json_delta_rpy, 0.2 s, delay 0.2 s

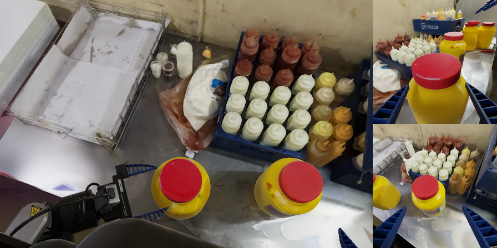R 270 -356 338, 69 45 -56, 48 -87 -11, 102. L 236 87 225, 58 -80 -14, -81 -59 0, 102. Camera 133 -23 925, 39 13 -91, 31 -95 0

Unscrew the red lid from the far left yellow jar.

{"right": {"position": {"x": 10.5, "y": 54.4, "z": -18.2}, "rotation": {"roll": 0.8, "pitch": 0.1, "yaw": 6.8}}}
